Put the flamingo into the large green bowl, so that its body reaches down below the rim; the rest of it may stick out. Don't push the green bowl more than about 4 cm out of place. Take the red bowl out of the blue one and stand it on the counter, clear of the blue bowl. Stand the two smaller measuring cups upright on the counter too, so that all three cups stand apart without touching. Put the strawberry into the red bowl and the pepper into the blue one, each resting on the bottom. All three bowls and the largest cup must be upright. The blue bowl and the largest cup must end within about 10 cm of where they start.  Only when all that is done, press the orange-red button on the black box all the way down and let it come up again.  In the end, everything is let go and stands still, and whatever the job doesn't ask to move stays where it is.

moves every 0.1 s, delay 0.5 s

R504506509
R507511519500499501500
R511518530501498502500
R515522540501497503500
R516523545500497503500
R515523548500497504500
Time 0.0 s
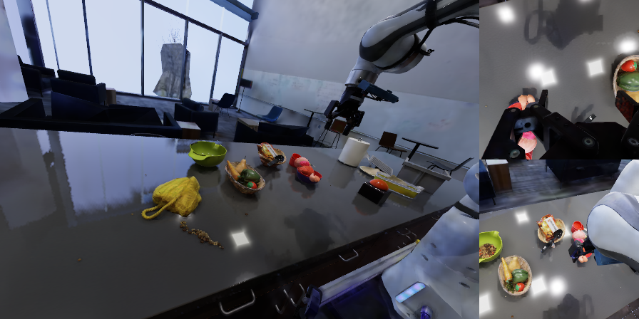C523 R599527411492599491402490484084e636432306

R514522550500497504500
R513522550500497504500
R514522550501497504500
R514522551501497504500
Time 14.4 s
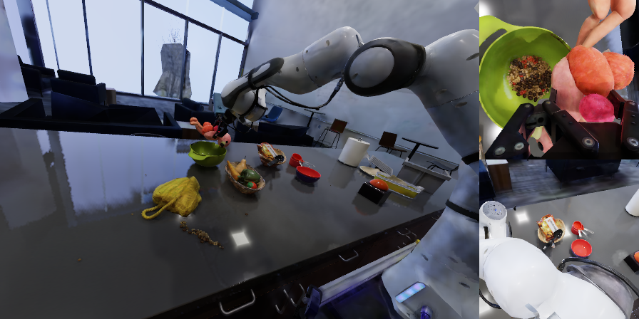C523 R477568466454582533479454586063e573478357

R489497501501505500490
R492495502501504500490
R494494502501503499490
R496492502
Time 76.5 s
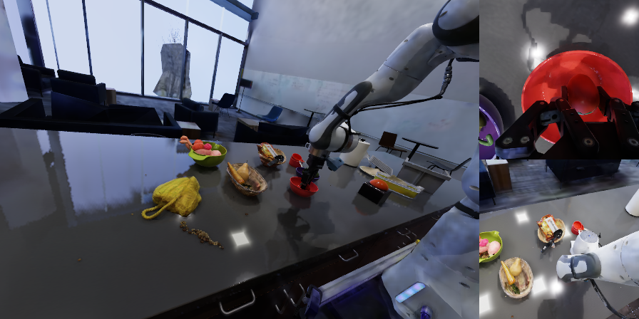C523 R603600428501600498431499428038e618446357

R497509511502500501518
R498507506501500501509
R499504503
hold
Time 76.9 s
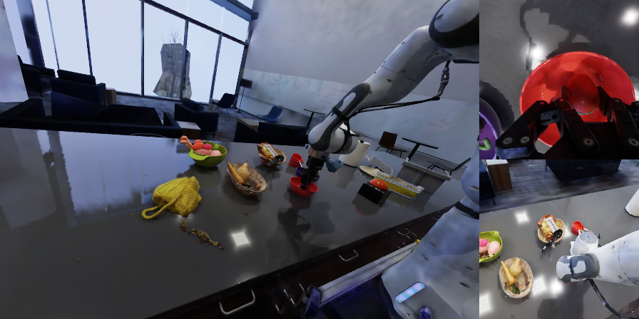C523 R603601428501600498431499428041e617447358

hold
R500497499
R500497498
R500498498
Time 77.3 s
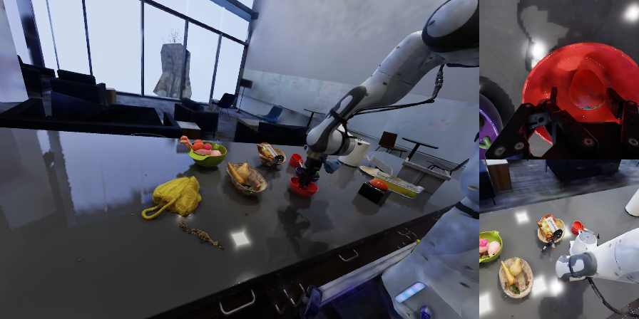C523 R602603431500600500431500428062e617449361

R500498498
R500498498
R501498498
R501498498
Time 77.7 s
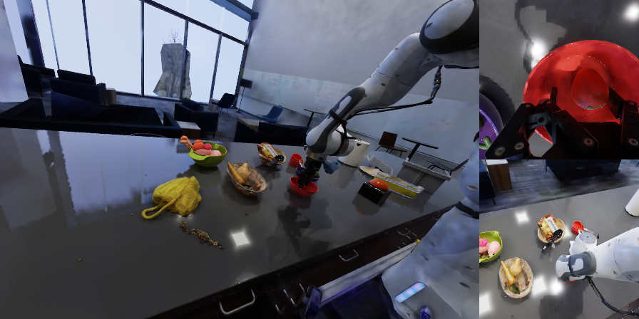C523 R602604432500600500431500428062e617449361

R501498498
R501498498
R501498498
R501498498
R501498498
R501499497
R501499497
R501500498
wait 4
R500488501
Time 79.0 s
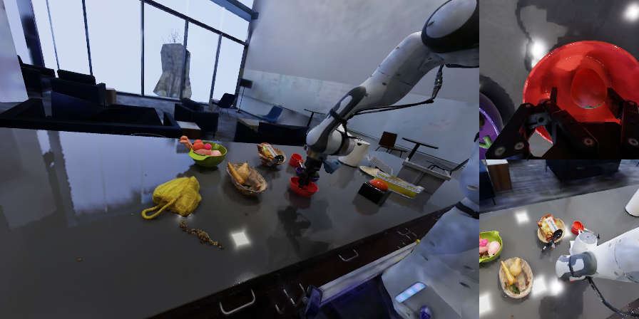C523 R602603431500600500431500428062e617449361

R500475501
R501455503502503501500
R502439504503507501500
R505434514504511502500
R507436522505514503500
R508452531505513503500
R508469537504513503500
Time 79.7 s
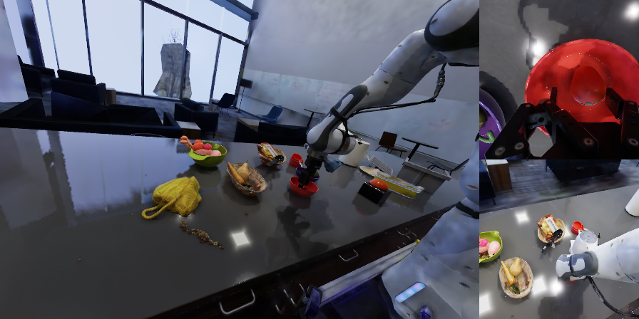C523 R601600432499600501431500428062e618447359

R508485543503512503522
R507496548502511502522
R507503553501510502519
R506507556501510502510
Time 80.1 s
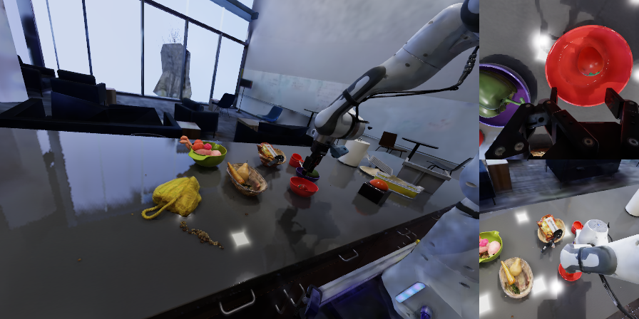C523 R603582438497600507425503433062e622441349

R505510558501510502500
R505510559501510502500
R505510560501510502500
R505510560501510502500
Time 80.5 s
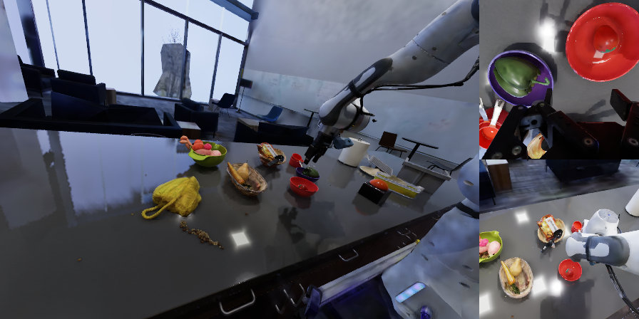C523 R607574449494599515419504442083e623441348

R506510561501510502500
R506510560501510502500
R505510560501509502500
R505510560502509502500
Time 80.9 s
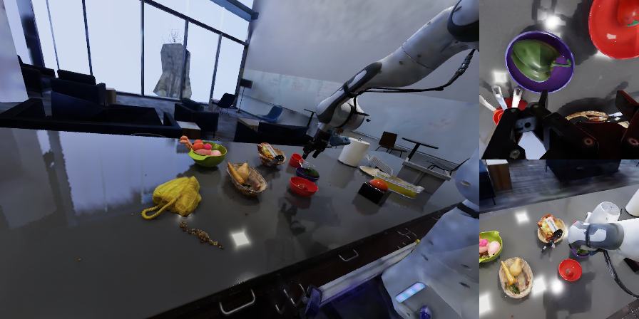C523 R609573462493598518415503448084e623444355

R505511561502509502500
R505511561502510502500
R505511561501510503500
R504511560501510503500
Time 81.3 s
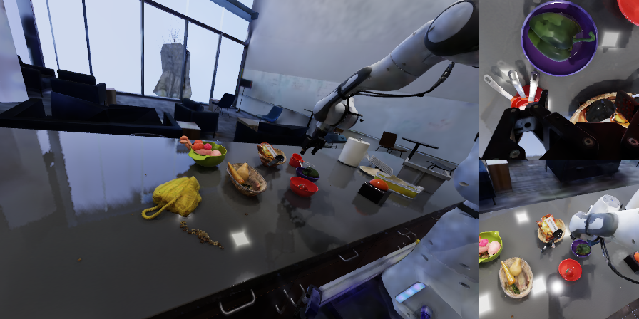C523 R612573476492597523411503455084e623449363

R502512547501507502500
R501512543501506501500
R500512539500506501500
R500511537500506501500
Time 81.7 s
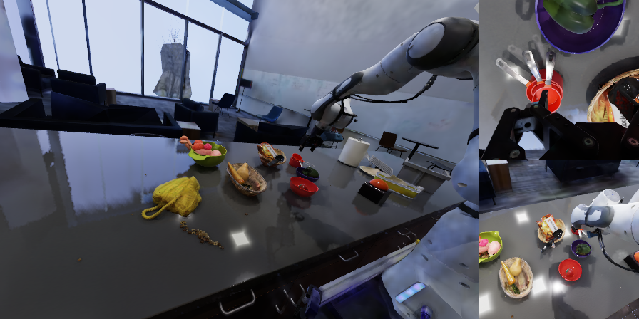C523 R615573492492596528407503463084e623457371

R500511532500505501500
R500511529500505501500
R499511525499505501500
R498511523499504501500
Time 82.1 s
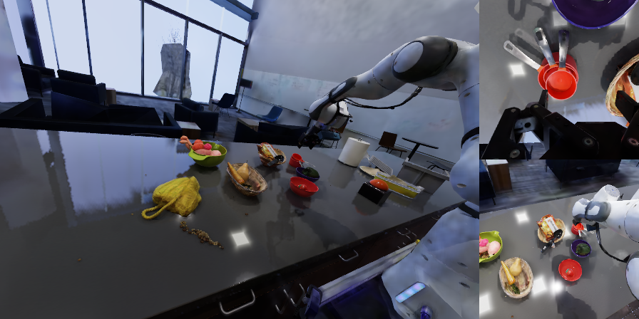C523 R617573502492595531405502468084e624463376

R498511521499504501500
R498511519499503501500
R498511518499503500500
R498511518499503500500
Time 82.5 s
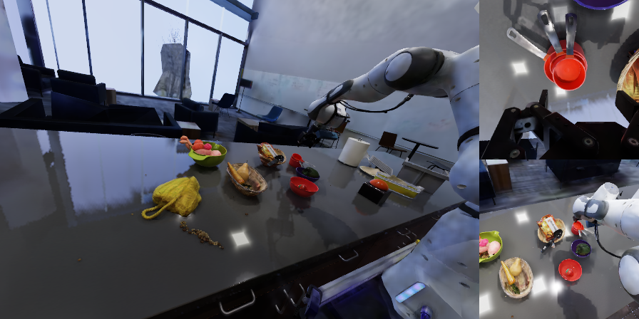C523 R619573509492594533404502471084e624467380

R497511515499503500500
R496511512499503500500
R496511509498503500500
R496510508
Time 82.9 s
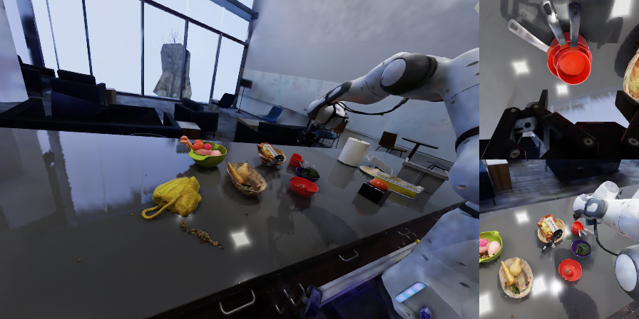C523 R619573513491594534404501473084e624470382

R497510507
R497510507
R497509507
R497505507
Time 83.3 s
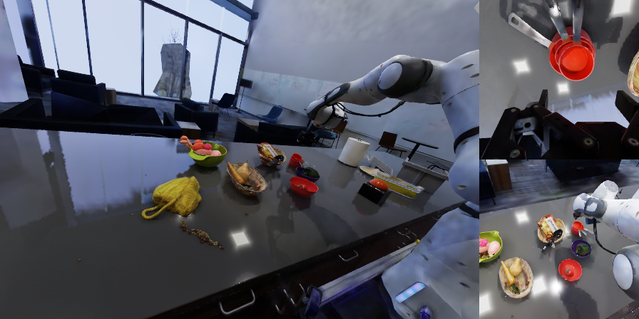C523 R619573515491593534403501474084e624472383

R498501505
R499498503
R500497501
R501497499
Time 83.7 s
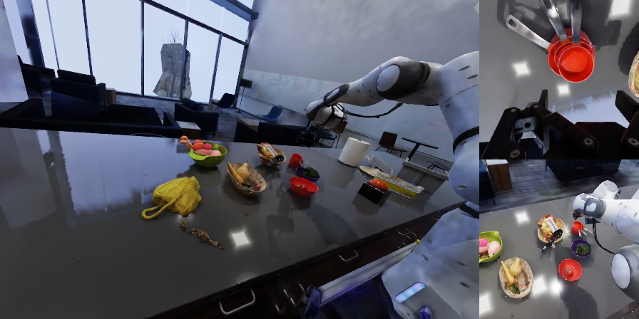C523 R619575516491594533403500475084e624474384

R502498498
R502500497
R501500497
R500500497
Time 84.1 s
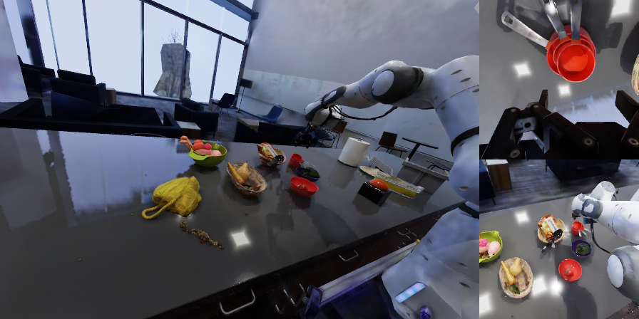C523 R618576518492594533403500476084e623477385

R500500497
R500500497
R500500497
R500500497
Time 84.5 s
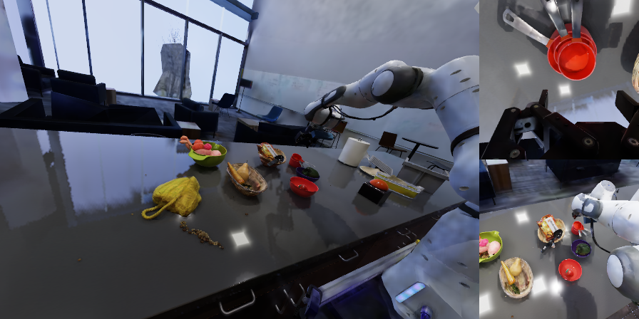C523 R619575518492594533403500476084e623477385

R500500497
R500500497
R500499498
R500498498
R500498499
R500497499
R499498499
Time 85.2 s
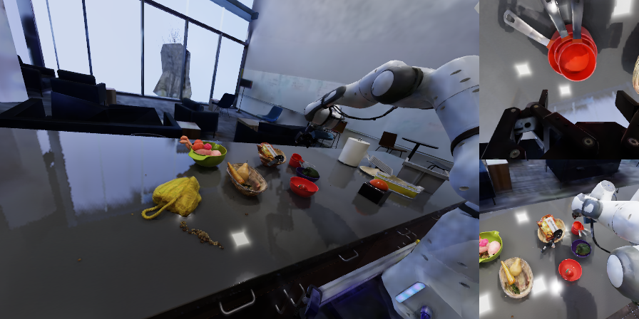C523 R619576518492594533403501476084e623477385

hold
hold
hold
hold
hold
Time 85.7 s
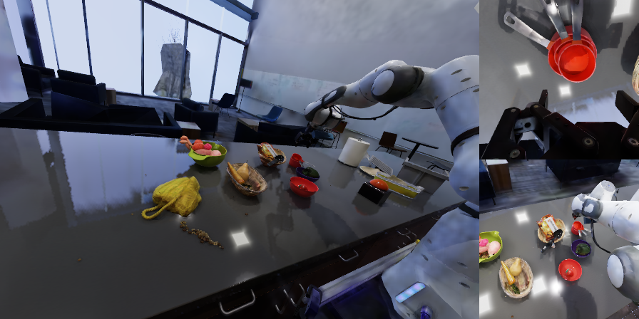C523 R619576517492594533403500476084e623476385

hold
hold
R500511501
R500522501
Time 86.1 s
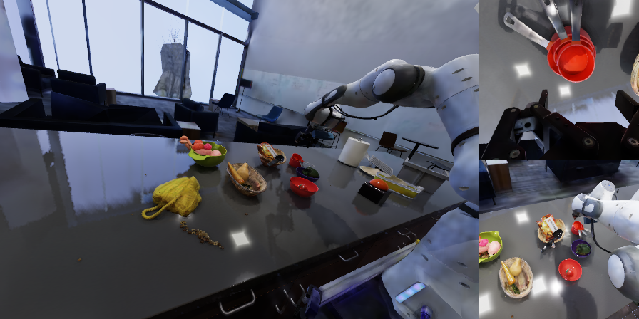C523 R618575517492594532403500476084e623476385

R500532502
R500536504
R501536507502501500500
R501531508
R501526509
R501520510
R501517510
R501512511
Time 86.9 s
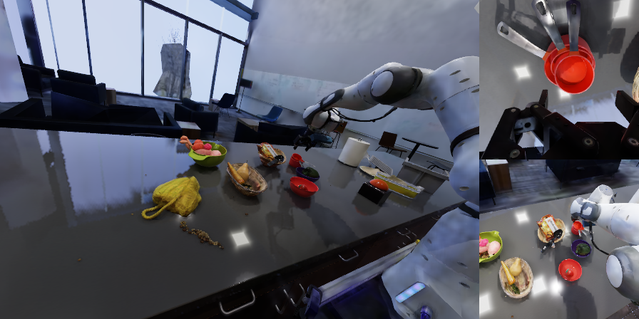C523 R618582515492595531403500476084e623478385

R501512511
R501513511
R501514512
R501514512
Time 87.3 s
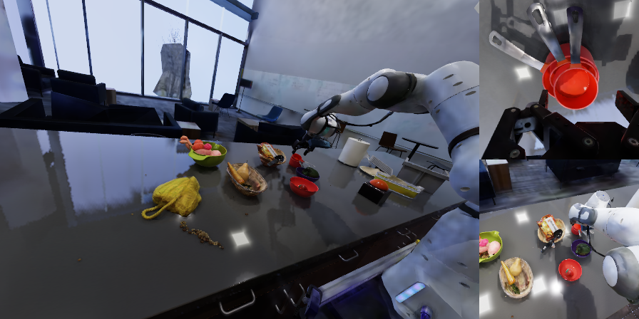C523 R618589514493595531403501476084e623481387

R501511512
R500508513
R500506513
R500505513
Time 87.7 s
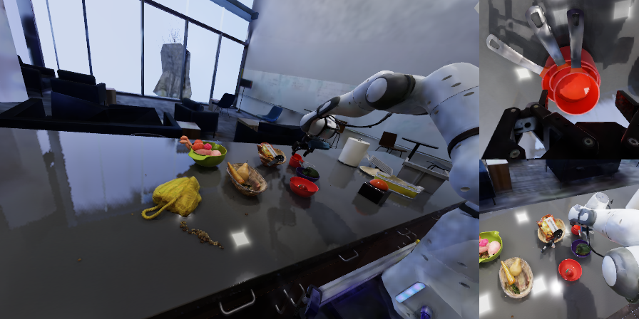C523 R618591514493595531403501476084e623482387

R500505513503500501460
R500505512502500501460
R500504510502500501460
R500502507501500501460
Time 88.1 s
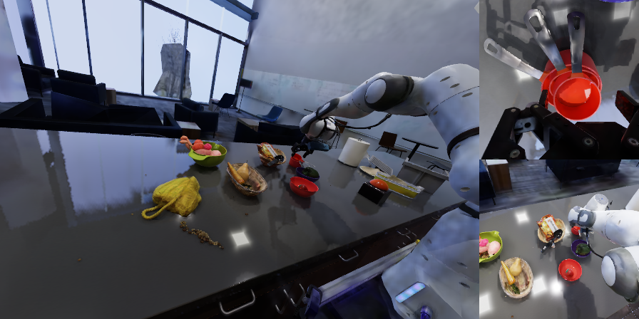C523 R618593514493595531403501477084e623483388

R499500503501500501460
R499501500500500500460
R499501499500499500460
R499501498
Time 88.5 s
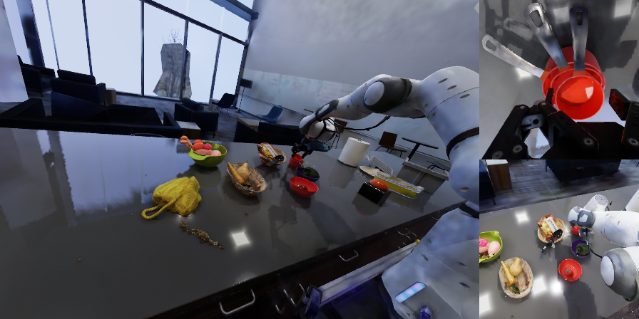C523 R619594516493594532403501477068e623485388

R499501498
R499501498
R499501498
R500501498
